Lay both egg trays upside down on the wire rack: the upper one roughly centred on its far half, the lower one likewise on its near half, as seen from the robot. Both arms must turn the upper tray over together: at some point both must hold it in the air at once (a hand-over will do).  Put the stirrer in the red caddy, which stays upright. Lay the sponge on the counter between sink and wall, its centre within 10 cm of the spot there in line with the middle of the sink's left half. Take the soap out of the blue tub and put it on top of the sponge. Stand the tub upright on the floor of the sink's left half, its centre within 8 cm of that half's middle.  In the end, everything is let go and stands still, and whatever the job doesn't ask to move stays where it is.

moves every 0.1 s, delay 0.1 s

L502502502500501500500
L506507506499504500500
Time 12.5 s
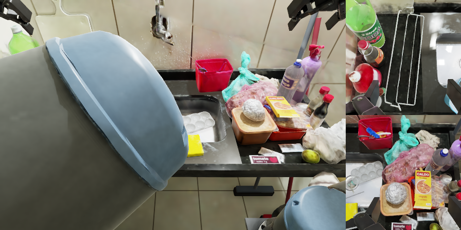C543 R582552383499587549600500502087 L398553384499588547600501501088

L514516513497509501500
L523525520495514501500
L533534526494519502500
L543542529493522502500
L555550529492526503500
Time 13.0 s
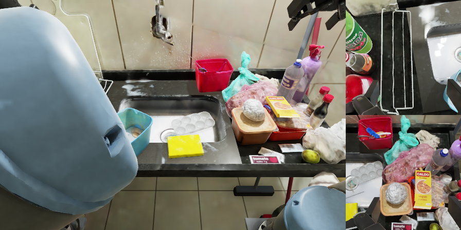C543 R582552383499587549600500502087 L409565393507591540598502479088

L567557527491528504500
L578563522490531505500
L588568514491532506500
L594572503491533507500
L598574491492534508500
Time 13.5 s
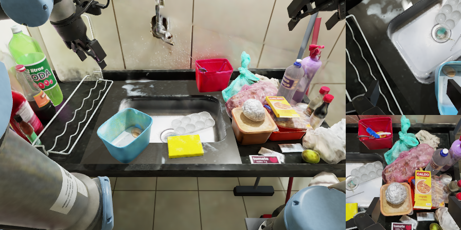C543 R582552383499587549600500502087 L444593402514597521577503436088

L598575479492534508500
L595573468493533508500
L588570459494531508500
L579565453495529509500
L567560450496527508500
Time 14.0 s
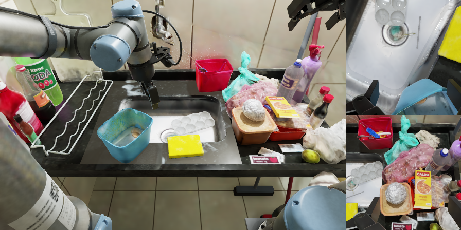C543 R582552383499587549600500502087 L482622391509599506540502409088

L555552452497524507500
L542542457498519505500
L530531466499514504500
L517519478499509503500
L507509490499504502500
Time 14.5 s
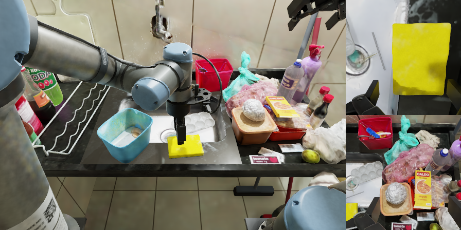C543 R582552383499587549600500502087 L504642372501600500510500401088

L501503498
hold
hold
hold
L501505500
L502511498501499500500
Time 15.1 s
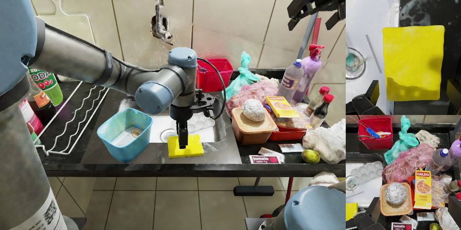C543 R582552383499587549600500502087 L505643370500600499508499400088

L503516497
L502515496500498500500
L501514498
L501513499
L500512499
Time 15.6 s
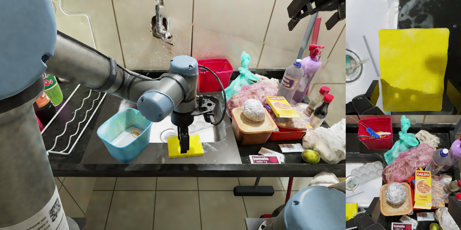C543 R582552383499587549600500502087 L505649370500600500510500400088

L500510499
L500507499
L500506499
L500504499
L500504499
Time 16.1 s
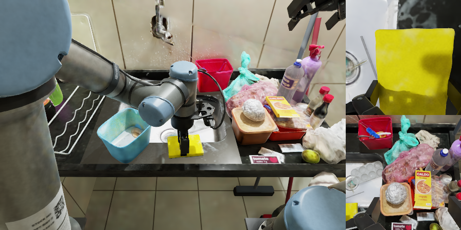C543 R582552383499587549600500502087 L505653370500600500510500401088

L501502499
L500501499
L500501499500500500460
L500501499500500500460
L500500500500500500460
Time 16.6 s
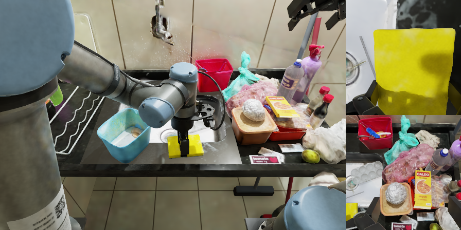C543 R582552383499587549600500502087 L505653370500600500510500401083

L500500499500500500460
L500500499500500500460
L500500500500500500460
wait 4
L500494500
L500488500
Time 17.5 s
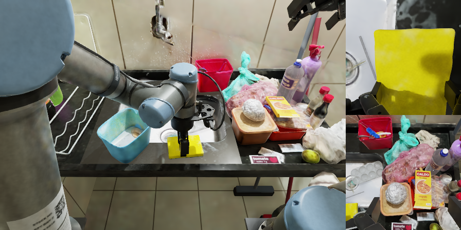C543 R582552383499587549600500502087 L505653369499600500510500401078

L500483501
L501483501
L501483501
L500483500
L500489500
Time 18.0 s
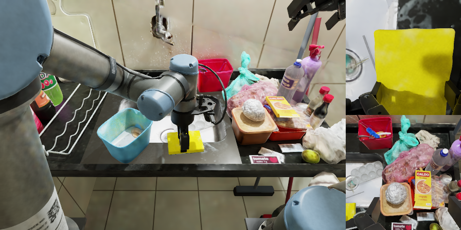C543 R582552383499587549600500502087 L505647370499600500510500401078

L500495500
hold
hold
L500499509
L499498531500501500490
L494496563500502500490
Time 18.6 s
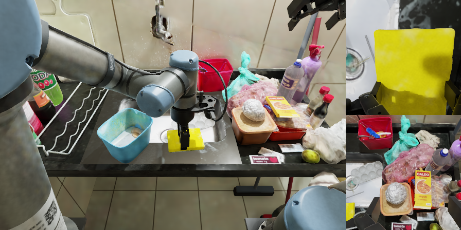C543 R582552383499587549600500502087 L505644371500600500510500400078

L485496593500503500490
L473497615500504500490
L459500628500504500490
L444503631499504500490
L431506626499504500490
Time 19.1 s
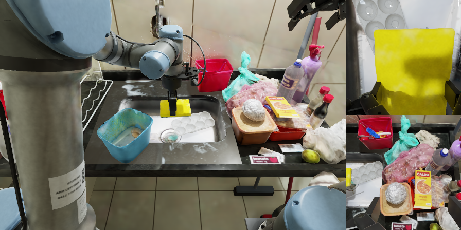C543 R582552383499587549600500502087 L494643417500600500505500400078

L424508613499504500490
L426509594500503500490
L437509570
L458507542500502500490
L480504518
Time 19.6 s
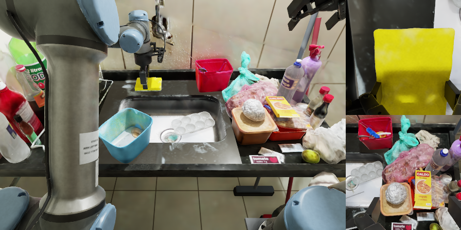C543 R582552383499587549600500502087 L462646462500600500500500400078

L495502504
hold
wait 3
L500507499
L500512499
L500513500
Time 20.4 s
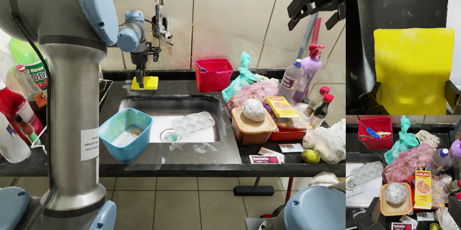C543 R582552383499587549600500502087 L460647463500600500499500400078

L500511500
L500509500
L500508499
L500507499
L500505499
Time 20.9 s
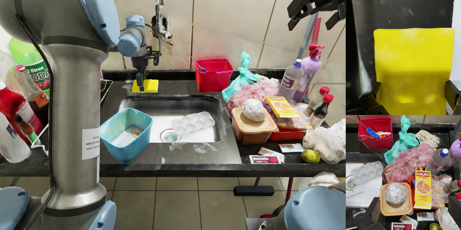C543 R582552383499587549600500502087 L460652463500600500499500400078

L500504500
L500502499
hold
L500500500500500500514
L500500500500500500510
